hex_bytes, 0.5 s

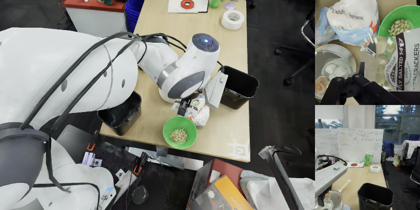R 107 673 329, -1 100 0, -40 0 -91, 84. Camera 885, -1 90 44, 100 1 0

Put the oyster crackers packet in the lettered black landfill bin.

5469237FD7F68008830F2
